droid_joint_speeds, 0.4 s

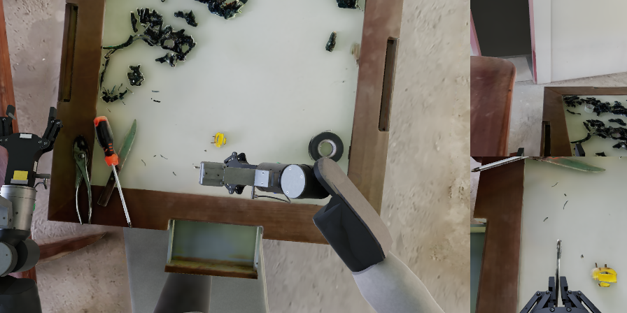R joints 7 51 -31 -107 5 32 57, 324 -124 43, 7 57 -82, 98 -20 -5, 6. L joints 21 9 0 -120 -7 23 -6, 472 216 188, 96 -14 -25, -14 -99 0, 70. Camera 379 -132 965, -3 -3 -100, -9 -100 3

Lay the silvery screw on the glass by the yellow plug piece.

[0.03, -0.08, -0.07, 0.15, -0.06, -0.09, -0.02, 1.00, 0.00, 0.00, 0.00, 0.00, 0.00, 0.00, 0.00, 0.00]
